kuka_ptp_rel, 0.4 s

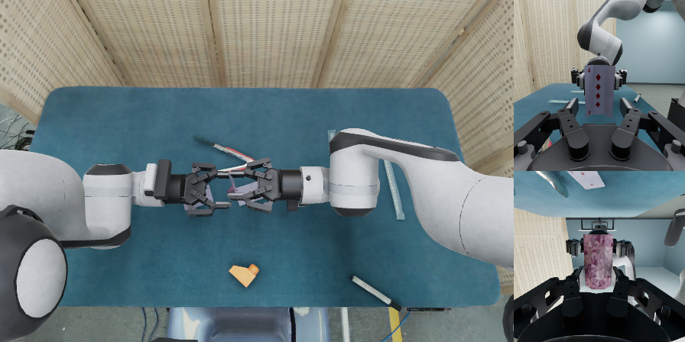R joints -34 37 43 -127 78 112 -18, 478 58 185, -7 100 -1, -100 -7 1, 44. L joints 10 31 1 -130 -83 88 114, 476 79 149, 6 -100 -2, -100 -6 2, 66. Camera 248 2 856, 37 1 -93, 6 -100 2

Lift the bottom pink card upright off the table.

R: PTP_REL {A1 -0.24, A2 0.07, A3 0.20, A4 -0.16, A5 -0.10, A6 0.12, A7 -0.05}
R: GRIP(43.9)
L: PTP_REL {A1 -0.04, A2 0.10, A3 0.07, A4 0.18, A5 0.21, A6 0.02, A7 -0.20}
